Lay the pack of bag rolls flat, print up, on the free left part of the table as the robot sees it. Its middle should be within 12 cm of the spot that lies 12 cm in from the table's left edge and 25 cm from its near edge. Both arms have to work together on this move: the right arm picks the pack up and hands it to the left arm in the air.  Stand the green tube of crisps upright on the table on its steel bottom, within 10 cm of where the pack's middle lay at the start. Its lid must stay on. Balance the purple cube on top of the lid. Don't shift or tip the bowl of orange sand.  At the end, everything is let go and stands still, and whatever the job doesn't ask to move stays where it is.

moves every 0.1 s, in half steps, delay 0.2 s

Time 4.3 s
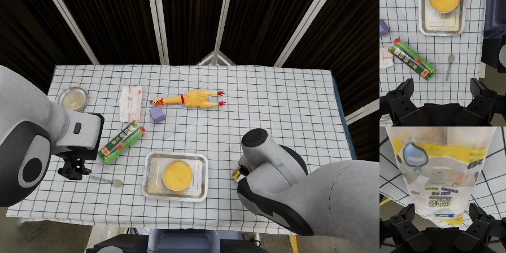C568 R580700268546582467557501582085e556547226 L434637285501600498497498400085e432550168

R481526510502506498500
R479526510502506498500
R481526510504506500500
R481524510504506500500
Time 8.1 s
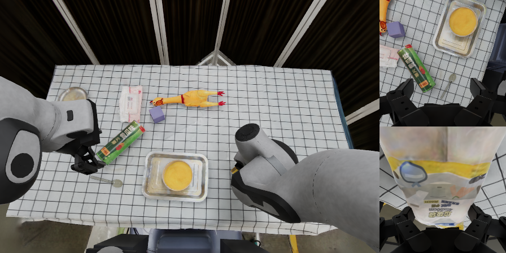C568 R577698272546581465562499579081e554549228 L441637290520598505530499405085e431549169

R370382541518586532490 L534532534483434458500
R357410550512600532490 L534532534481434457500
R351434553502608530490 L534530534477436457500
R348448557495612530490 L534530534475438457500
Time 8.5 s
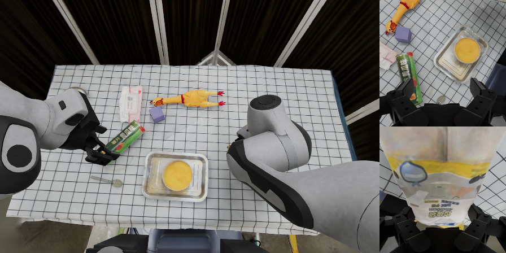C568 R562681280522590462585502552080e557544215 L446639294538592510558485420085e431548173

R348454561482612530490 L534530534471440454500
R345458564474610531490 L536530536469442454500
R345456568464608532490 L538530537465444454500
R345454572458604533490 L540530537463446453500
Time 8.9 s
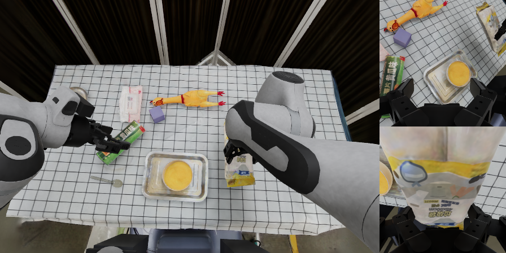C568 R540674290484591461599516497080e556545218 L451641299554583515573462443085e430546179

R343450572449600536490 L542528537461450453500
R342446574443596538490 L540528539459452453500
R347444573439588539490 L540526541457456453500
R353442571437582541490 L538522541457458453500
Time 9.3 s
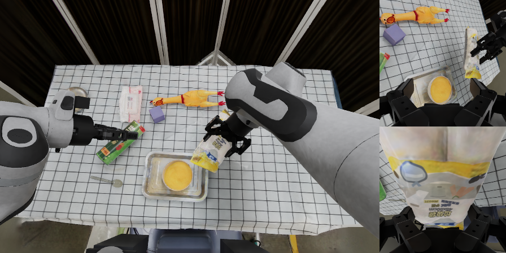C568 R518670301449578465578524442080e553548227 L457644303569570519572437471085e429544187

R370444563441568539490 L534518538461466457500
R389444555445556538490 L530516536464472462500
R414446542458540533490 L525514531471480470500
R436444533466528528490 L519512528477484477500
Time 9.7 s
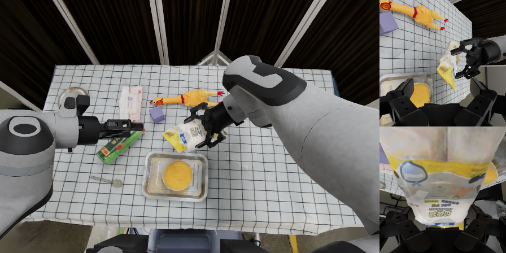C568 R498667311424558472542512410080e550552236 L461646307579558522559420498085e428543195

R457446521479516522490 L514508522484490484500
R472446515488510517490 L512506518489494489500
R481448510494506515490 L510504515493496491500
R483448506496504514490 L509504513495496493500
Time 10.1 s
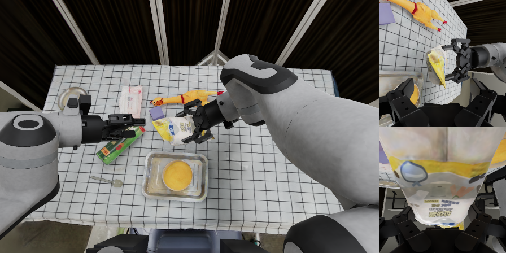C568 R490666315416548475528500404080e549556241 L463647309582552523551415510085e428542200

R483448504498502514490 L509504513495498493500
R484450502498502514490 L509504511495498495500
R486456502499502512490 L507506511495498495500
R492468499499502508490 L505506509
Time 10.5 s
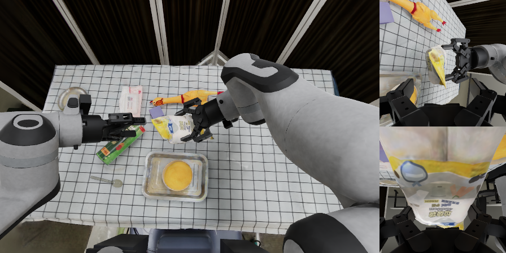C568 R489665316415546476527499404080e549556242 L464647309583551523550414511085e428542201

R498478496 L501504506
R501488494
R501494494
R501498492 L498496498
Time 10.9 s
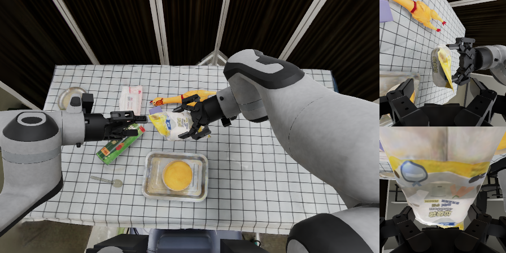C568 R488660317412542476526499403080e550555241 L465648310584550522548413513085e428542204

R501502492 L500496496
R501504492 L500496496
R501504494 L500496496
L500496496
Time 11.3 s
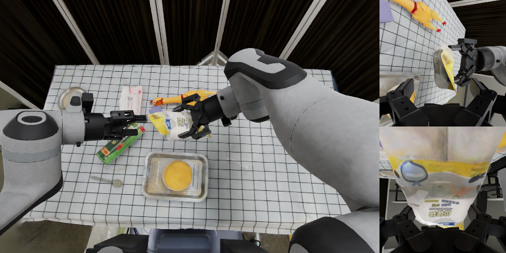C568 R488660316412542476526499403080e550555241 L464648311584550522548413514085e428542205

L500496496
L500496496
L500496496
L500496496
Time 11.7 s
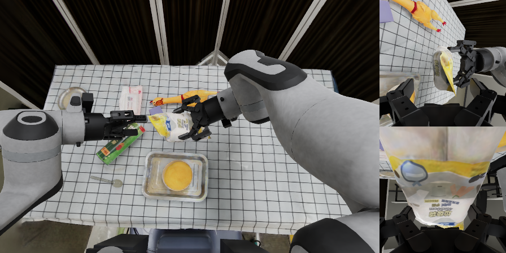C568 R488660316412542476526499403080e550555240 L464648311584550522548413513085e428542205

L500496496
L500496496
L500498496
L500500496
L500502496
L501502494
L500502496
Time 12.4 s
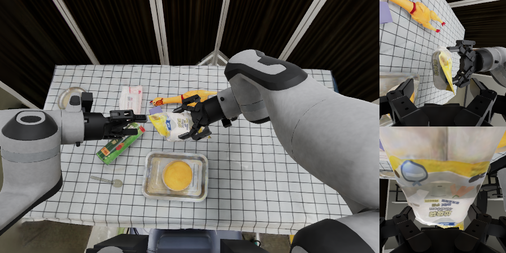C568 R488660316412542476526499403080e550555240 L464647311584550523548413513085e428542204

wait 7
L506506503
L512510503
L533520508
L551532514
